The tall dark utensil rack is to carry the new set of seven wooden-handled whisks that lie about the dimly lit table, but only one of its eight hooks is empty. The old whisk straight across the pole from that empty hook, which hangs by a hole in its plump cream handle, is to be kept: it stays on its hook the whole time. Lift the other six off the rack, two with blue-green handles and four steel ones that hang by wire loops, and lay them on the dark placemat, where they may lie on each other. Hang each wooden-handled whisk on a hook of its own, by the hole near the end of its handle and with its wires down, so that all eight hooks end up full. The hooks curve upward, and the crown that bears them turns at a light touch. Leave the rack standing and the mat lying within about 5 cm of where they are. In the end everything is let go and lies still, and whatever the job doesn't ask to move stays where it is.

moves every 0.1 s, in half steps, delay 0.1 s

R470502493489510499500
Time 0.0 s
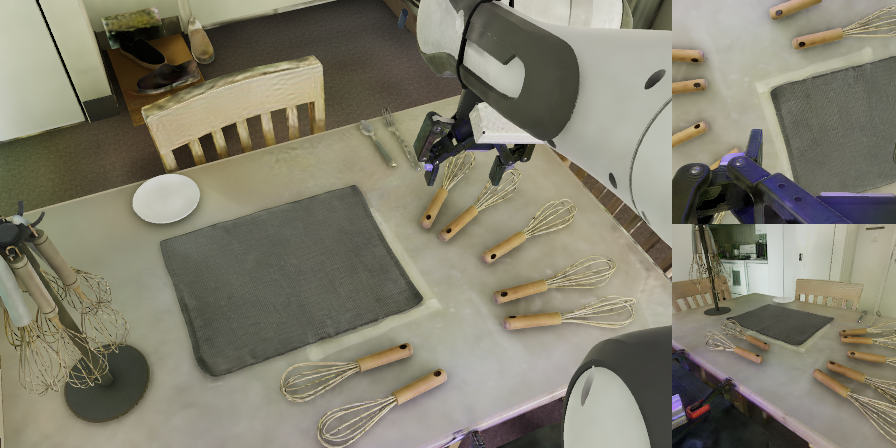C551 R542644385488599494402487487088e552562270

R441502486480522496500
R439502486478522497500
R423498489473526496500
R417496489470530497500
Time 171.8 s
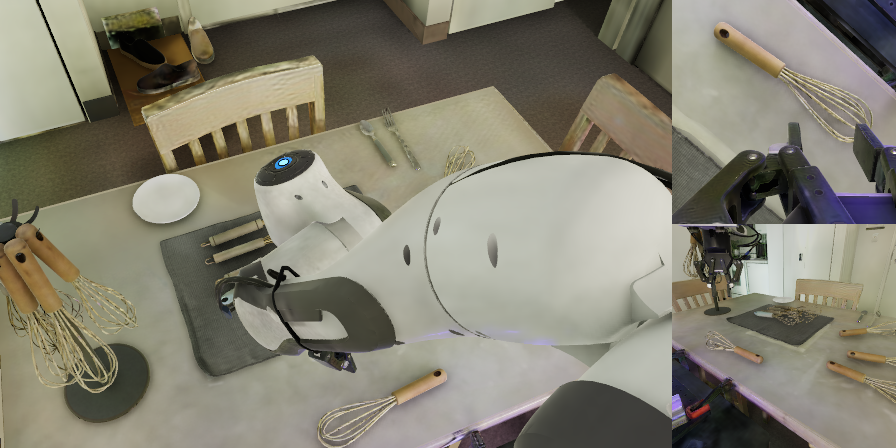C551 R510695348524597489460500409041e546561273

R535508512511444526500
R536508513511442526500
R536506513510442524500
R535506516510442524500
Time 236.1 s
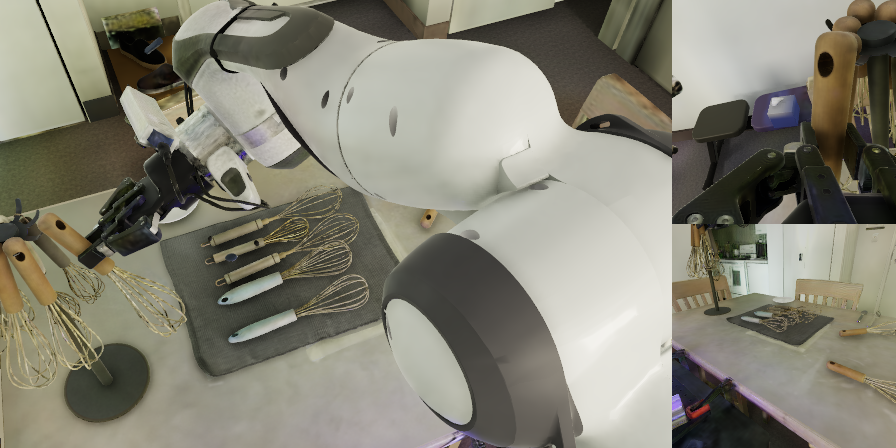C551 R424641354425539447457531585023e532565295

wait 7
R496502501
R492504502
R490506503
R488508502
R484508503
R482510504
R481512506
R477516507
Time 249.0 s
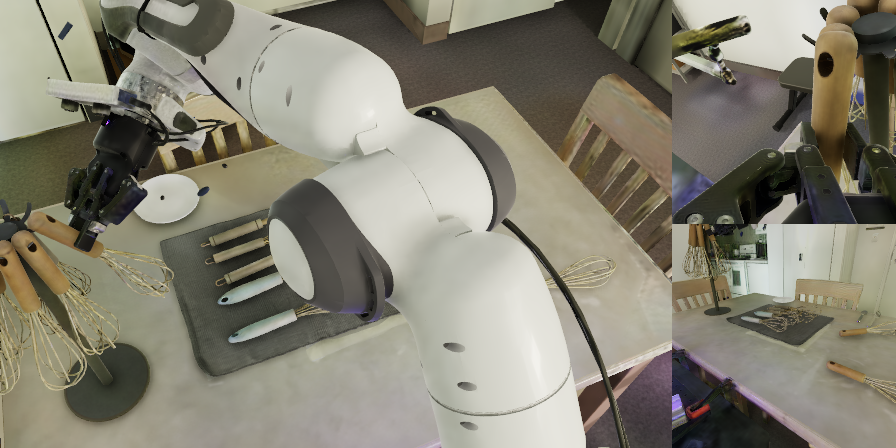C551 R418646362465539415418531548023e512592330

R482504504499506504490
R484504503499506503490
R490504501
R494502500
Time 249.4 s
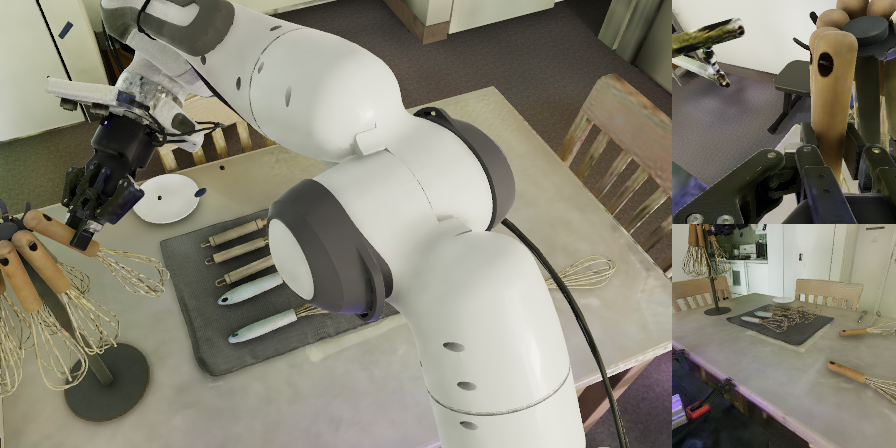C551 R416647363462538416418529550023e512592330

hold
hold
hold
hold
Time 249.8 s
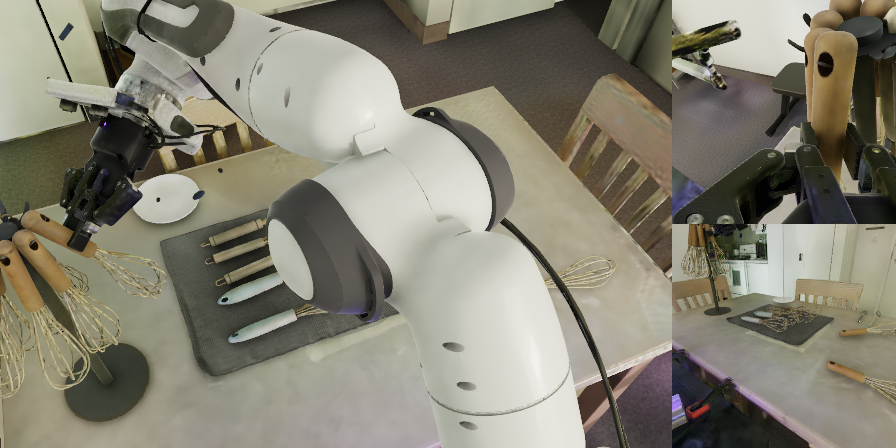C551 R415647362462538416419529550023e512592329

hold
R503500497500506500490
R507500496500512500490
R511498488500524500490
R515496480500534500490
R519494475502540499490
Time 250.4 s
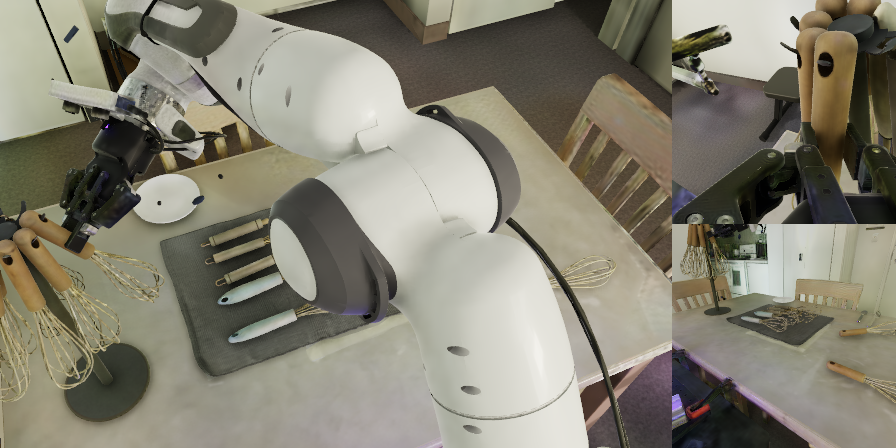C551 R414648363454537419423530557023e514588326

R521494468502544499490
R522494463501544497490
R522494459501544497490
R520494458502544499490
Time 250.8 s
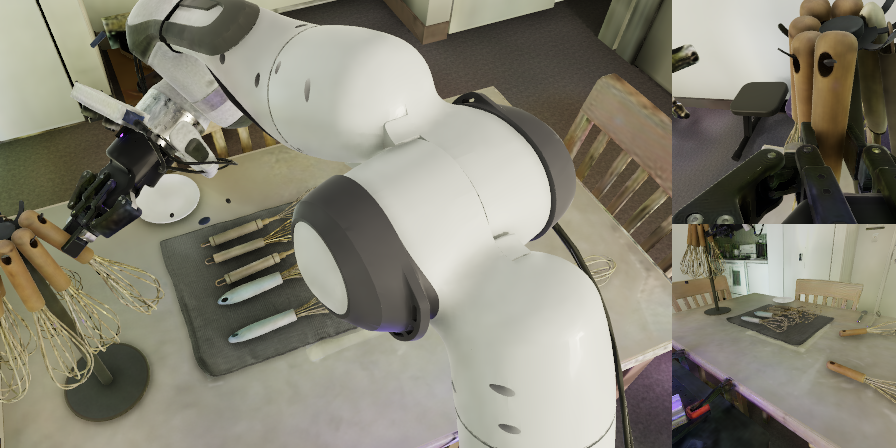C551 R414648361438537430437530572023e520578316

R518494458502544499490
R514494458504544499490
R511494456504542499490
R509494457504542499490
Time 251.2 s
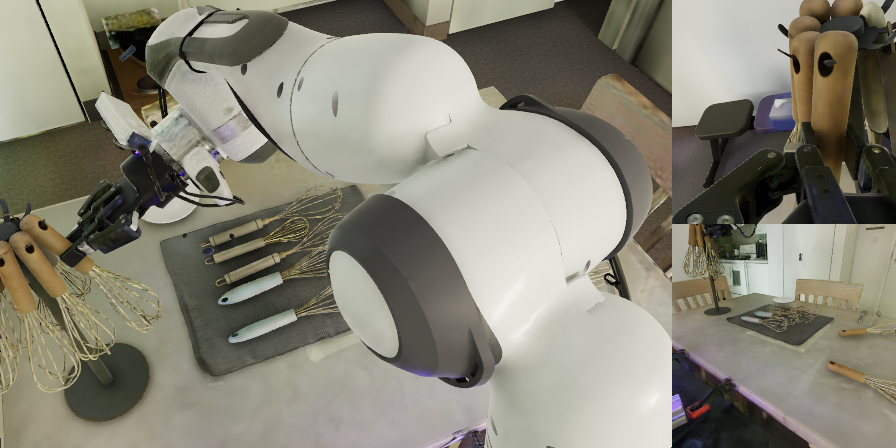C551 R415648358424537446455530584023e526570305

R507494458502540499490
R507494464502530499490
R505494465502528499490
R500494468504528499490
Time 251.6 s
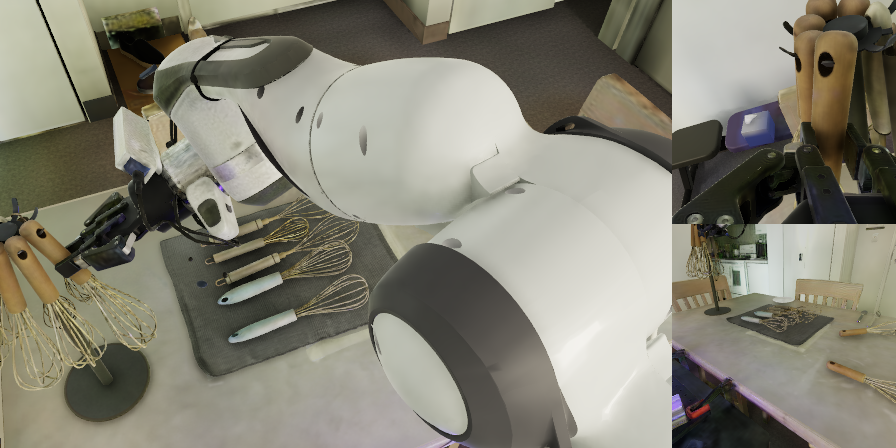C551 R415648355416537461471530591023e531565294

R500494473504524499490
R498494473504520499490
R494492477502518499490
R496492480502512499490
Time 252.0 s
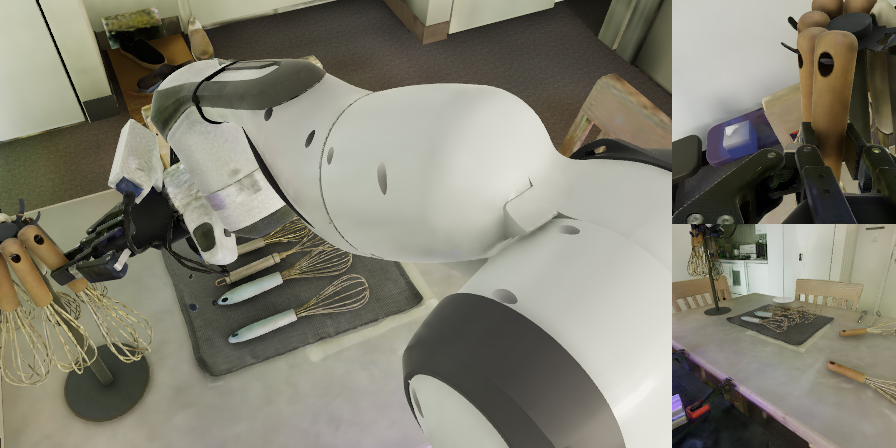C551 R415648353412538472484530594023e534563287

R497492484502506499490
R498492488
R497492490
R495492491
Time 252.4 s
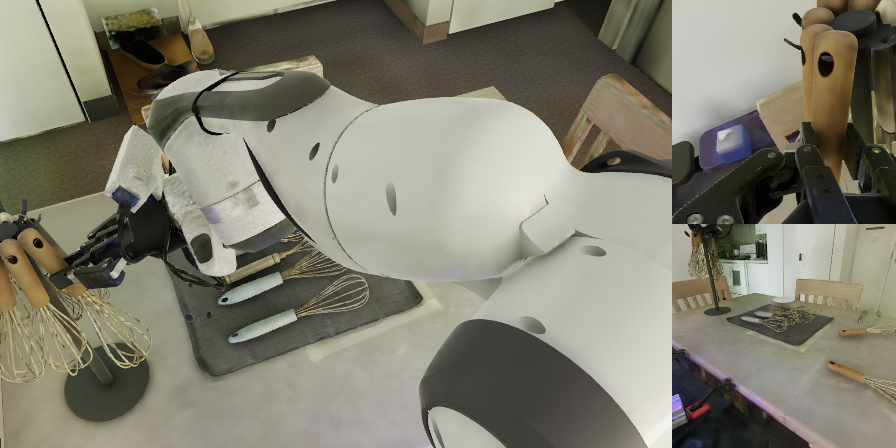C551 R415648352411538475487530594023e535563285

R493490492
R494492494
R496492495
R497496497
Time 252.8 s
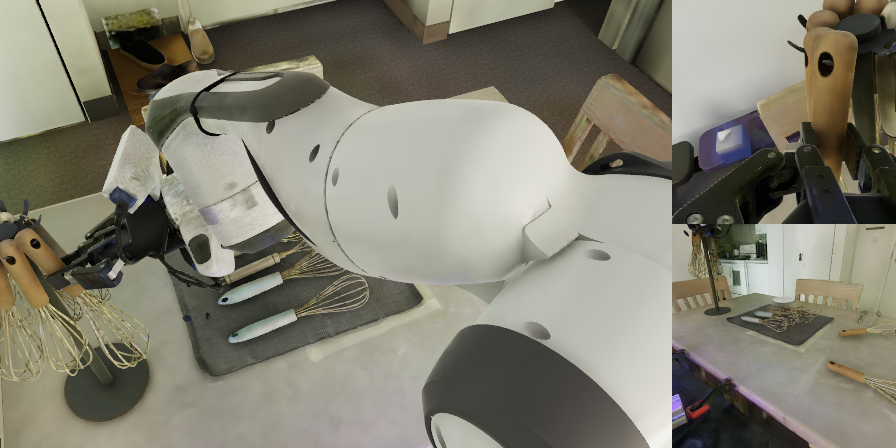C551 R414647351411538475486529595023e535562284

hold
hold
hold
hold
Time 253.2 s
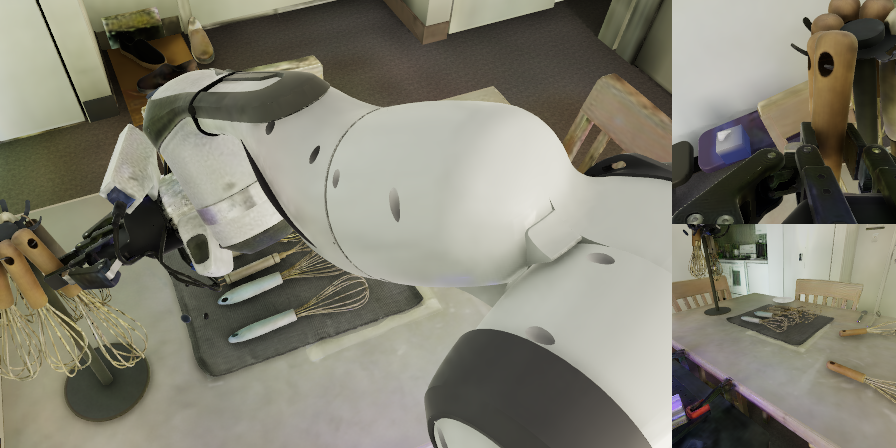C551 R414647351411538475486529595023e535562284

R500502500500500500514
R500502500500500500511
R500500500500500500511
hold
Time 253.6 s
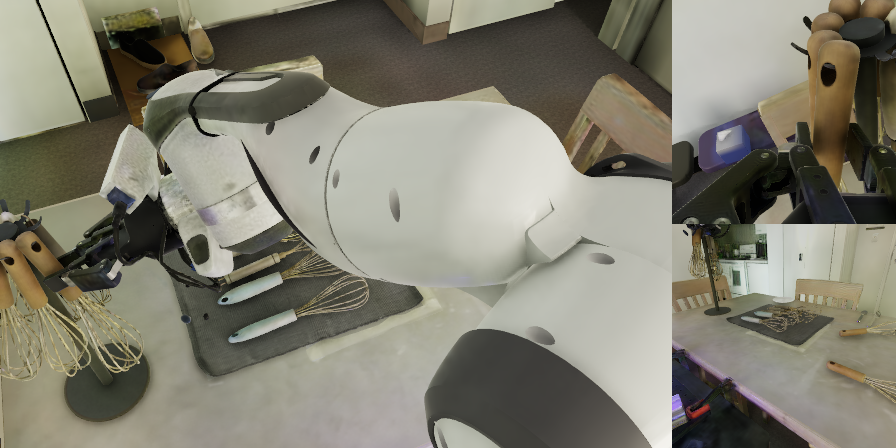C551 R414647351411538475486529595034e535562284

hold
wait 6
R514498504
R526496508
R546494512
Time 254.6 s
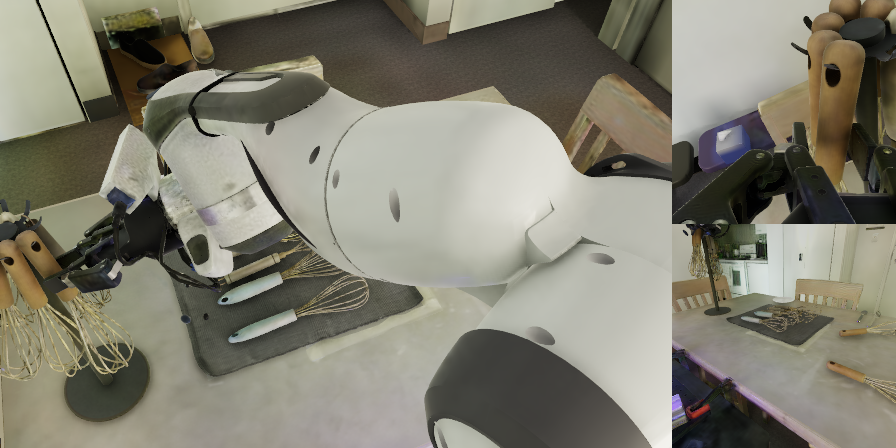C551 R415647351411538475486529595034e536562284

R562490516
R557496532505486509492
R543500543508470518492
R523510558511458528495
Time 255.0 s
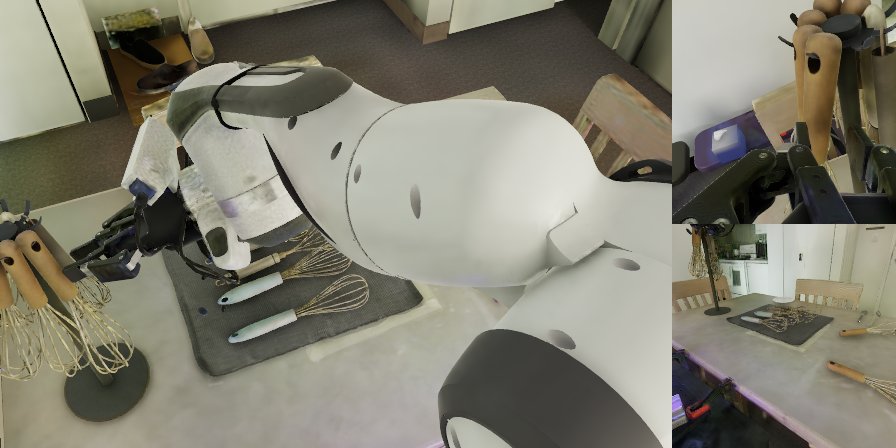C551 R421645354410536475484527595026e536563286

R505520572512454532500
R485530583513450534500
R473536585511450534500
R475532565509460527500
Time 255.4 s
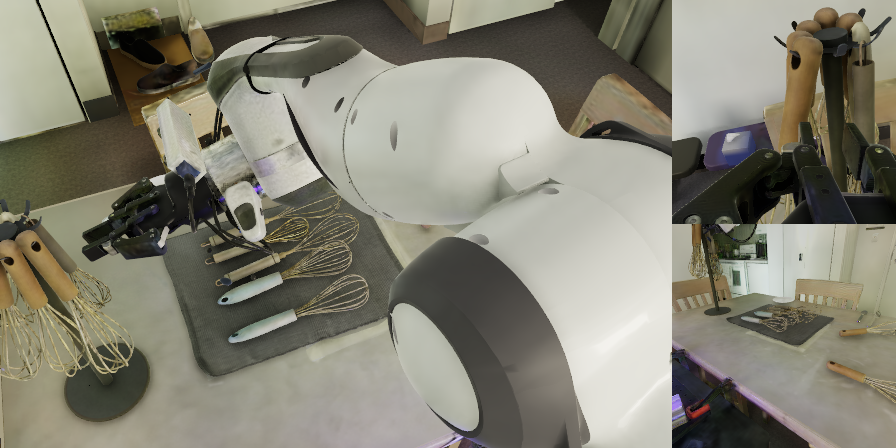C551 R422645363412524460463517591026e531567299

R472530557506462525500
R474524549506464523500
R476518544506464523500
R487514536506472517500
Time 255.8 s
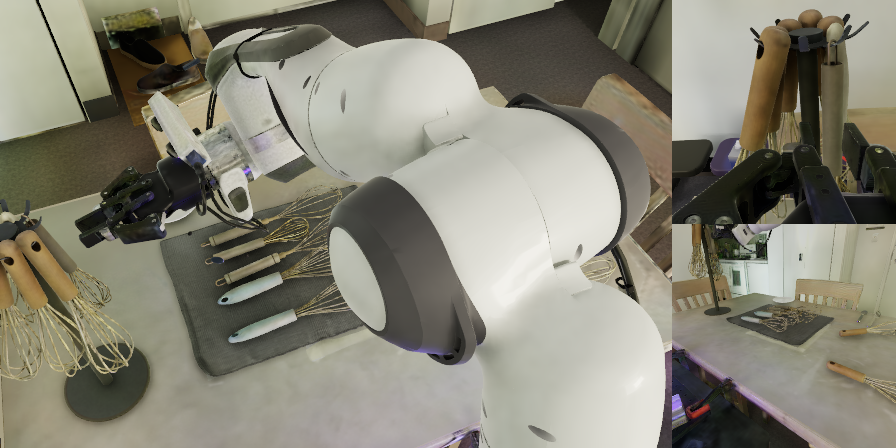C551 R416648369416516448449511586026e524574314

R490516528503474516500
R492514521503476516500
R493512517503476516500
R494512515502476514500
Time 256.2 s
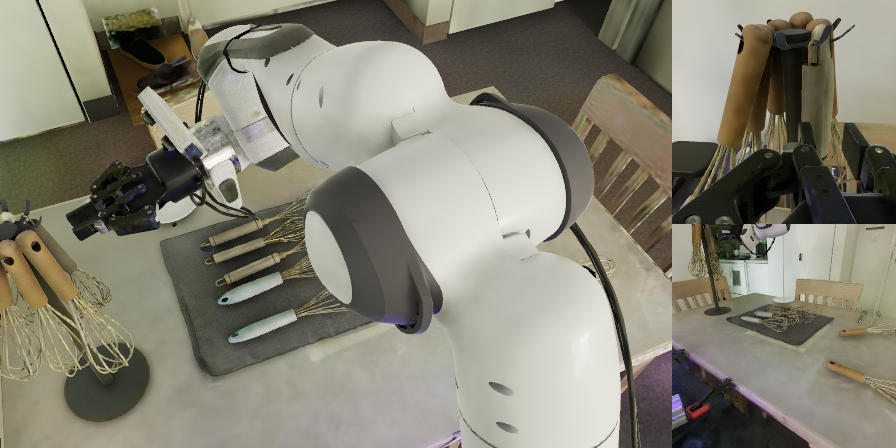C551 R413649372419511442442507582026e520581321

R496512514502478514500
R497512516502478514500
R499512515502480514500
R504510513502482512500
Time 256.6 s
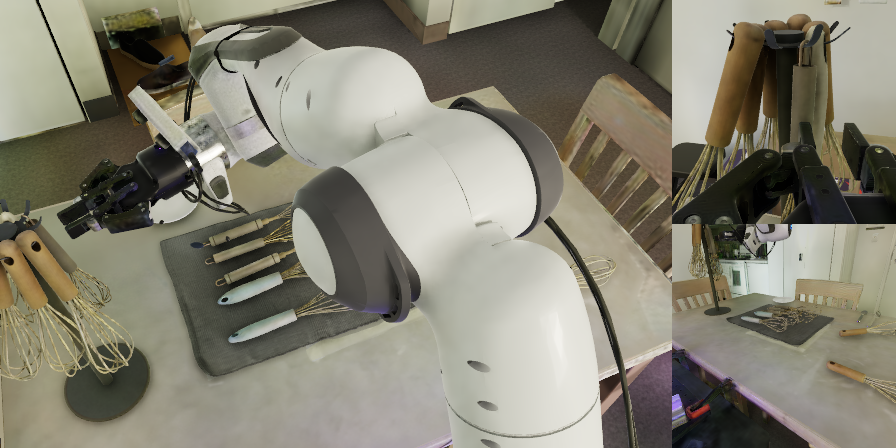C551 R410650373422508437437503578026e518586326

R510510511501486508500
R515508508502488506500
R519506506502490506500
R520506504502490506500
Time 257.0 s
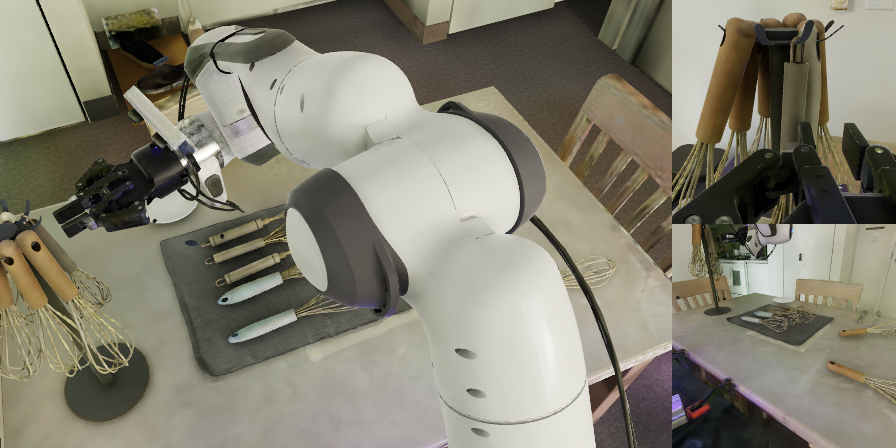C551 R409650374424506436436502577026e517589329

R520506504501490504500
R516506505501492504500
R510506505
R503504501
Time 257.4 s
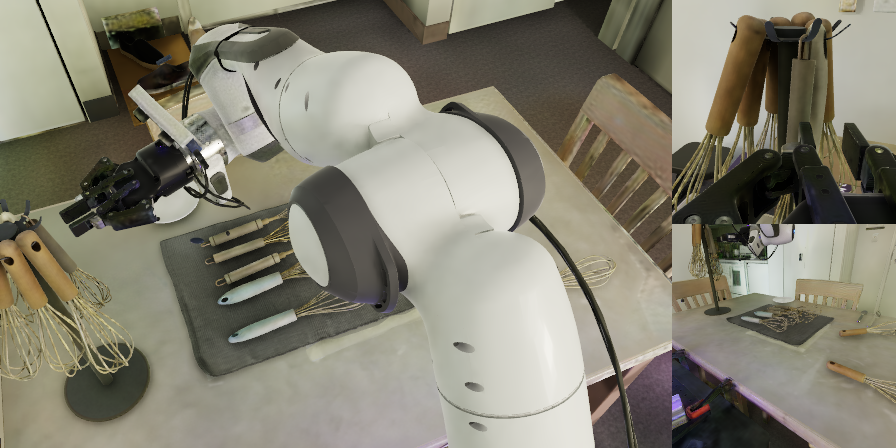C551 R412651374426505433433501574026e517590330

hold
R497498497
R499498496
hold
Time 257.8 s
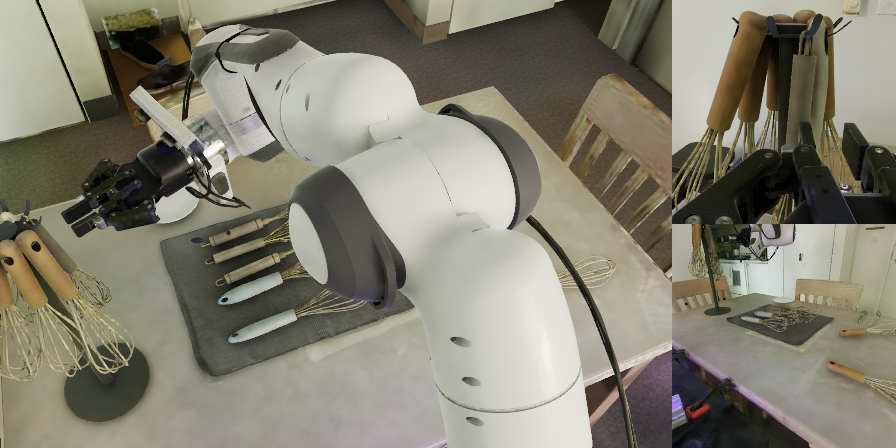C551 R411651374427505432432500573026e517591331

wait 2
R510522492
R518544486
R512558473
R506560467
R499548471
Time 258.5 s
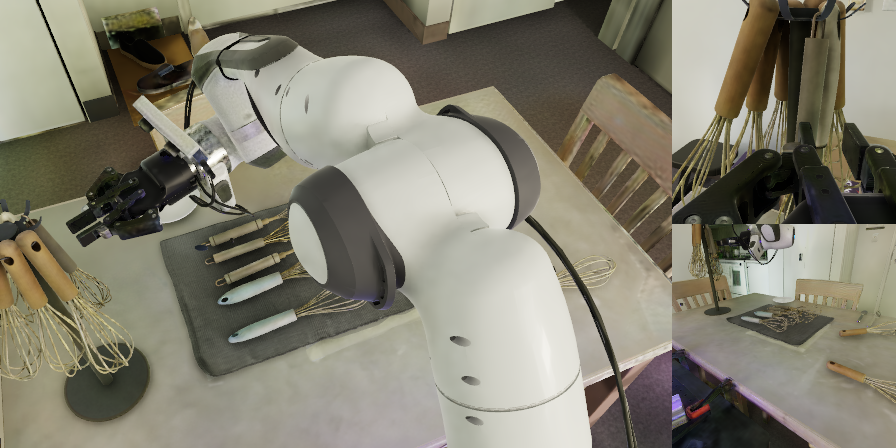C551 R413657372427505431431500573026e517592331

R487532475
R477518476501506497500
R472512478501508497500
R470508480501508497500
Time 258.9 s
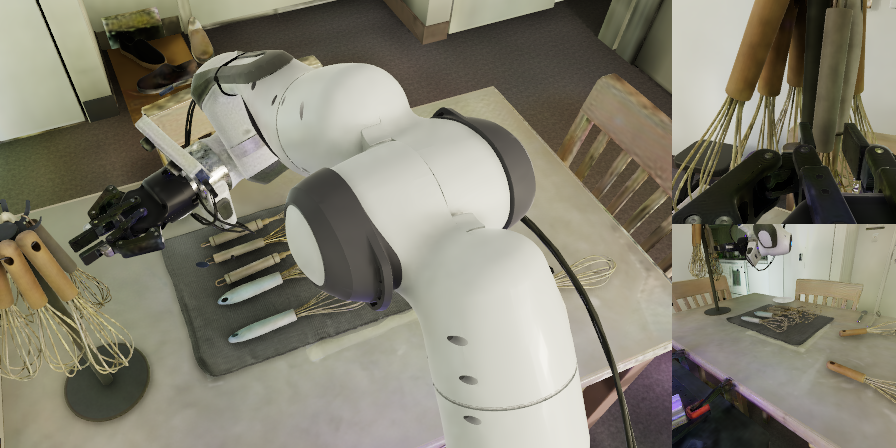C551 R412660368428504430430501572026e516592331

R474506483502508499500
R480502490502510499500
R480502492502510499500
R480500492502510499500
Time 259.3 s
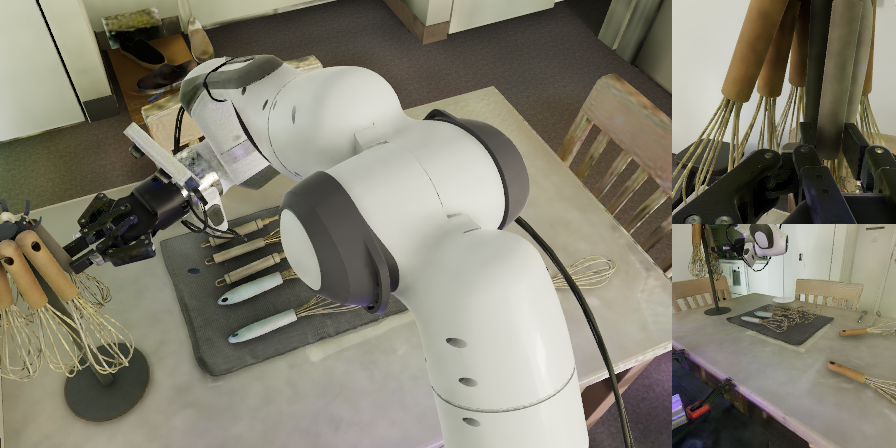C551 R409661366429505430430500571026e515592331

R477500488501510497500
R477500488499510498500
R482500491499510498500
R485498494499510498500
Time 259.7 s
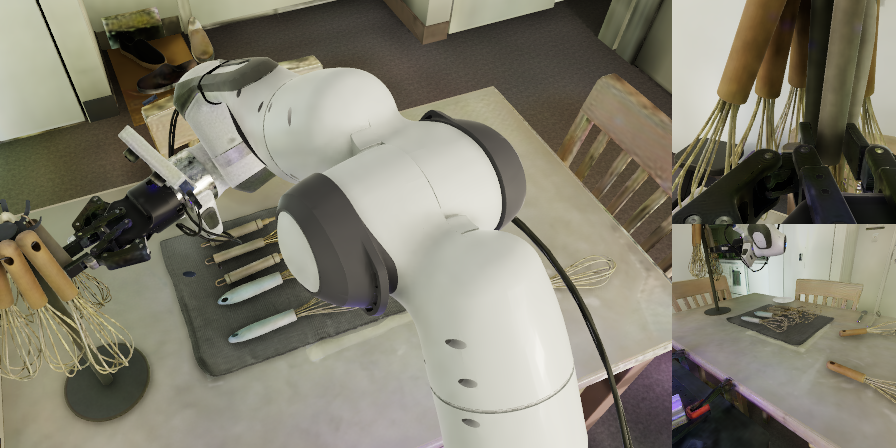C551 R408661364429505430430500571026e514592330

R489498499499512498500
R492498501499512498500
R492498501499510498500
R492498501501510497500
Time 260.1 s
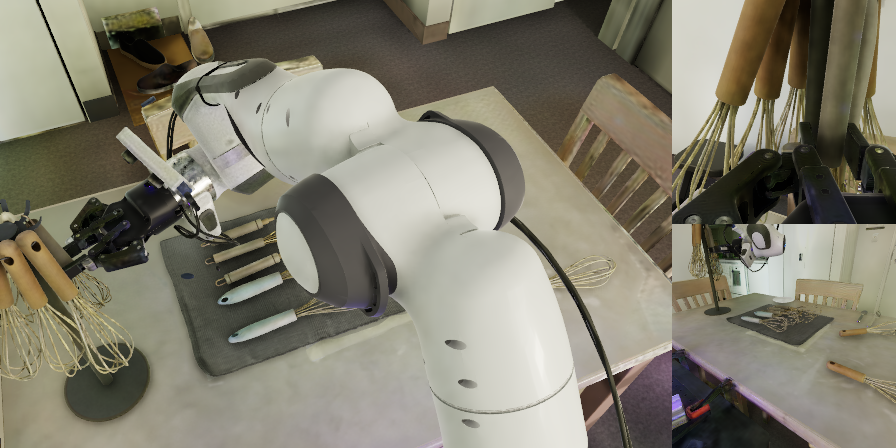C551 R407661364428504430430501572026e514591330

R493496498502508499500
R495496497502506499500
R499498496
hold
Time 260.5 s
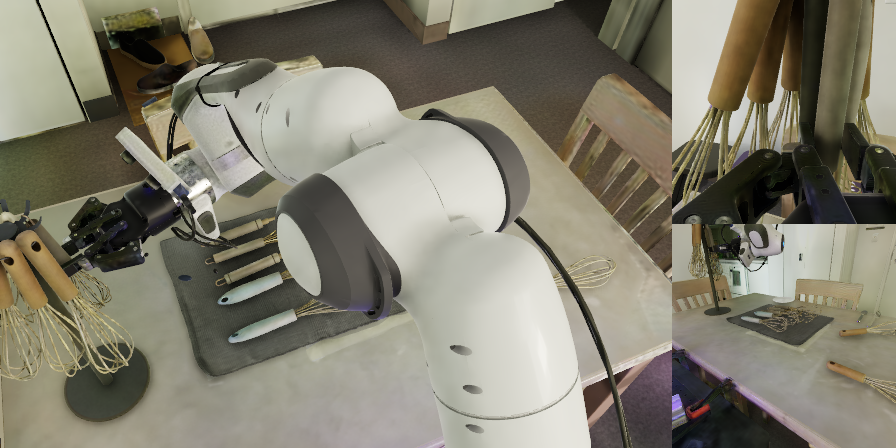C551 R406661364426505433433501574026e515590329

hold
hold
R499502504
R499502504
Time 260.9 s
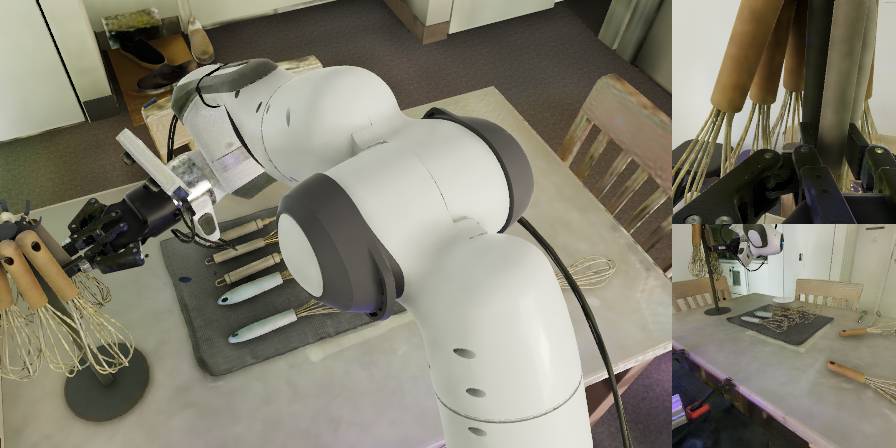C551 R407661363426506433433500575026e515589328

R499502504
R499502504
R499502504
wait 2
R499500503498498501474
R499500503498498501474
R498500501498498501477
R498500501498498501481
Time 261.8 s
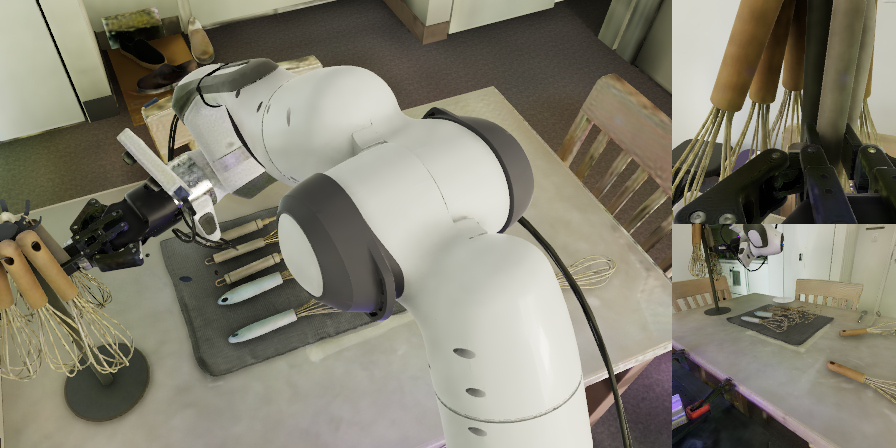C551 R407661364426506434433500575018e515589328

R498500501498498501481
R500500500498498501481
hold
hold
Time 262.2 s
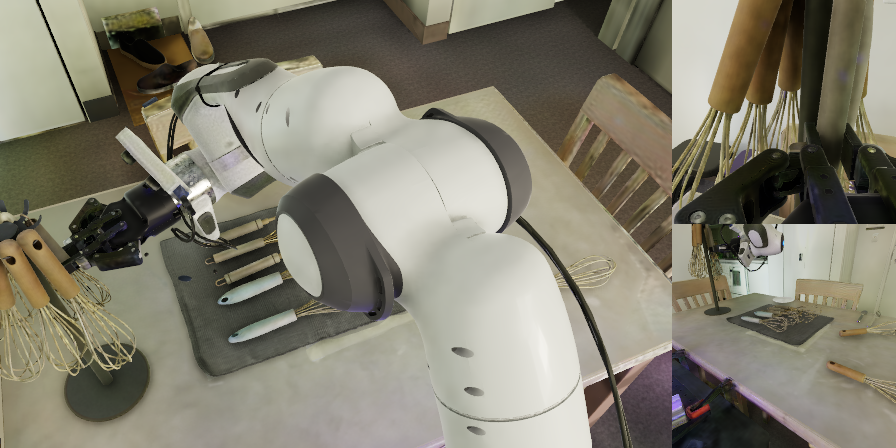C551 R406661364426505433433500574018e515590328

hold
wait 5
R507498508509508495490
R513496519516516491490
R516492524525524486490
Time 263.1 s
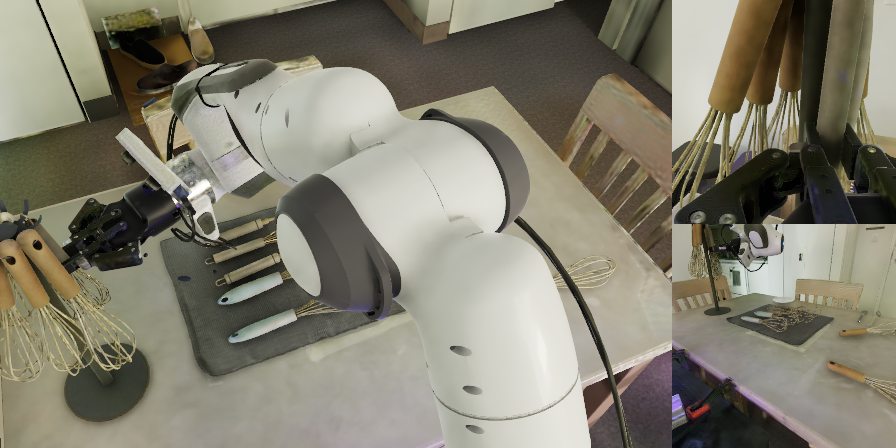C551 R406661365426506433433500575018e515589328

R521490525532528483490
R525488519534532481490
R529486512536532480490
R533488504536532480490
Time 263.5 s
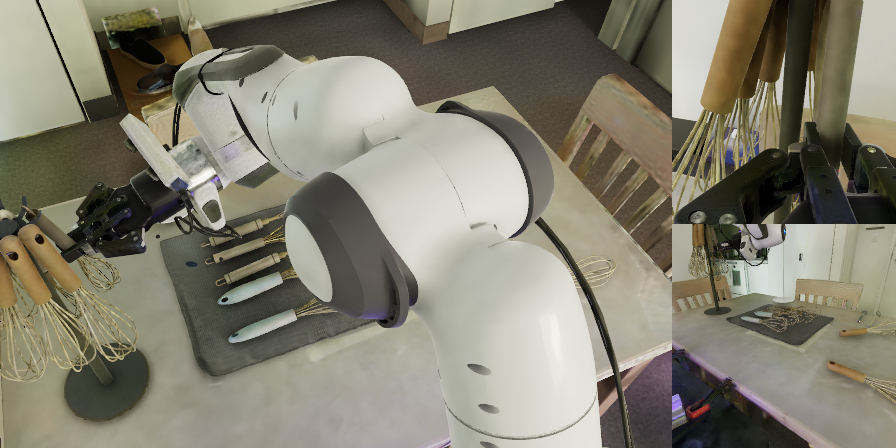C551 R408659370419519444443495582018e518582322

R536490501536530480490
R539490498533530479490
R542490495533530479490
R544490492532530477490
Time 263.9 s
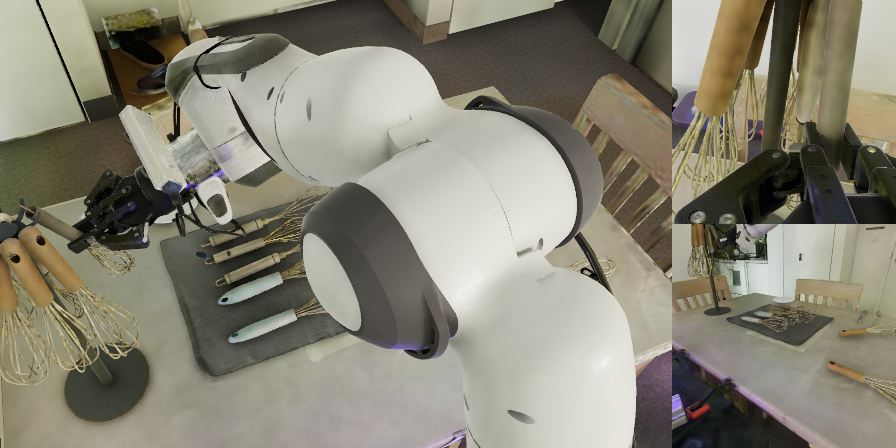C551 R410658373415534459453489588018e521574312

R545488490532530477490
R543484490524522482490
R541480491515514487490
R541474495508508493490
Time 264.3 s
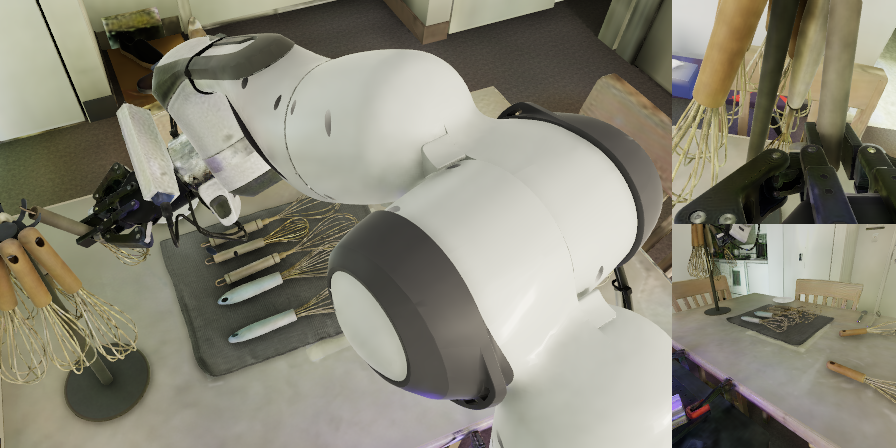C551 R414655373415544473462482591018e525569303

R539472502506506494490
R535470505506504494490
R532466502504502494490
R537466498504500494490
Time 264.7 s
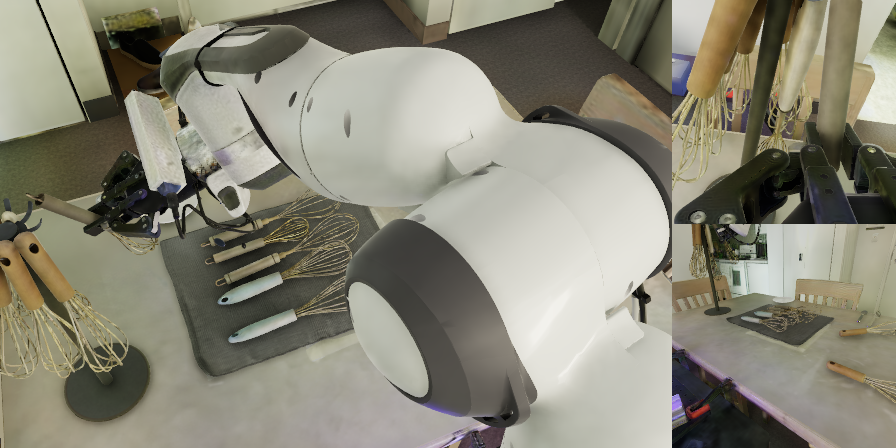C551 R417652376414545475464481591018e528567300

R539470496503500495490
R540474493
R539480491
R536484488
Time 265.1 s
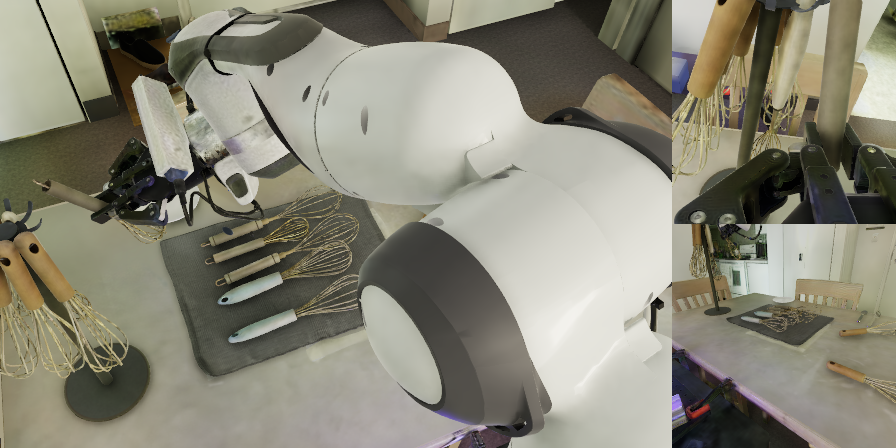C551 R420648378414546476465481592018e529567299

R535486486
R535486484
R534486482
R530488482
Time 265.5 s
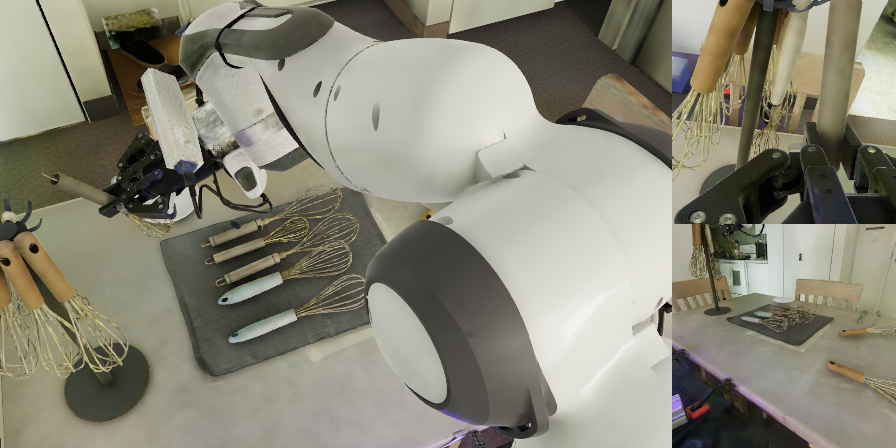C551 R423647379414546476465481592018e530566298

R525492479
R520494479
R518496479
R518496479
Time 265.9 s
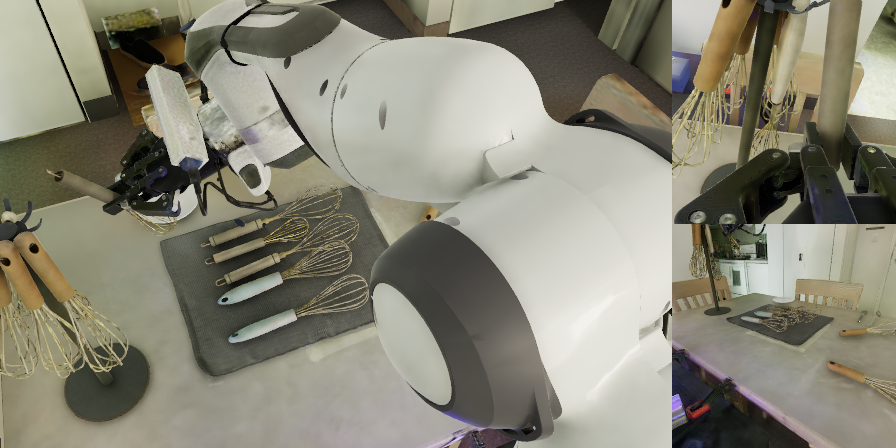C551 R424646379414546476465481592018e531566298

R518496479
R515494482
R511494488
R506496492
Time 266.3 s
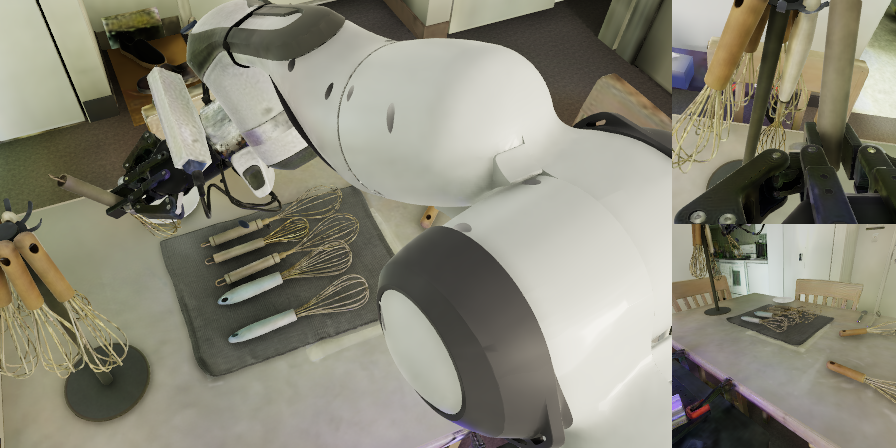C551 R426646377415547476464481591018e532565296

hold
hold
R497504503
R495504504
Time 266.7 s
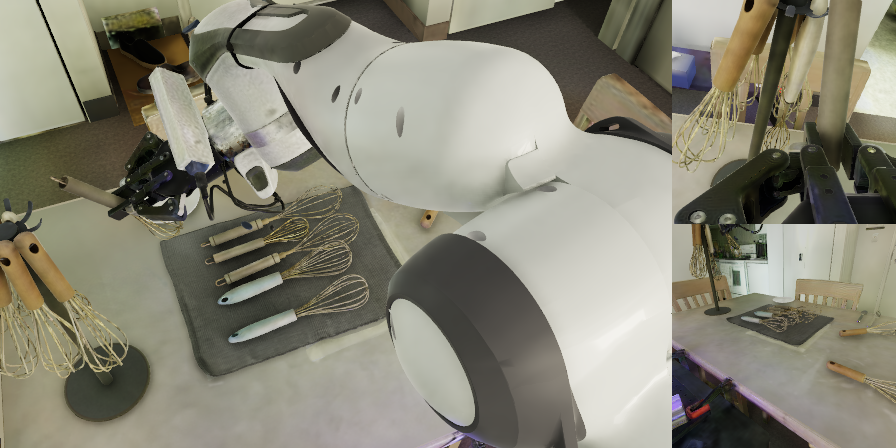C551 R426645376415547476463481591018e533565295

R496504506
R495502504
R495502504
R495502504
R496502506
R497502505
R497502505
R497502505
R496500506
R496498506
R497498505
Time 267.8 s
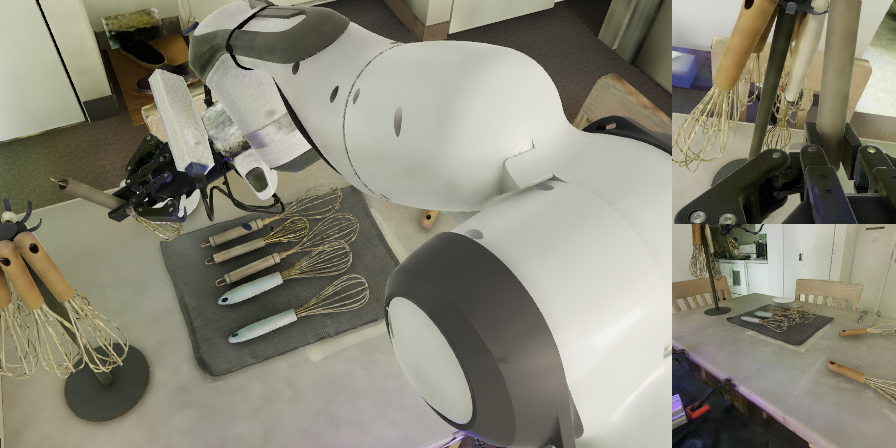C551 R426646376415547476463481591018e533565295

hold
hold
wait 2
R524510515504500492490
R549518533505500484490
